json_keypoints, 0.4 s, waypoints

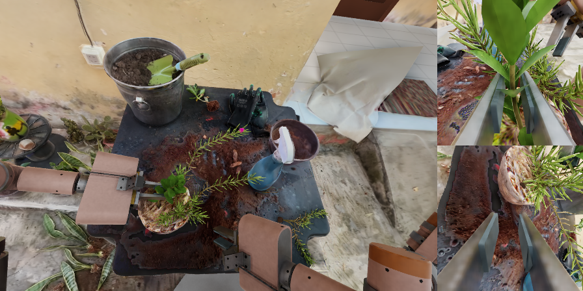R 312 50 138, 47 53 -70, 83 -1 55, 20. L 416 167 159, -7 -94 -34, -100 7 1, 15. Camera 269 117 605, 51 -17 -84, -12 -99 12
{"right": {"points": [255.0, -14.0, 222.3, 295.1, 50.2, 127.0, 328.6, 49.7, 149.4]}, "left": {"points": [424.6, 279.9, 199.1, 399.0, 168.5, 158.8, 433.7, 166.1, 158.4]}}

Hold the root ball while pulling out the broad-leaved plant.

{"right": {"points": [283.4, 42.7, 209.1, 329.8, 119.4, 126.8, 363.8, 104.5, 141.9]}, "left": {"points": [424.7, 280.0, 199.1, 400.0, 168.4, 158.8, 432.8, 166.2, 158.5]}}
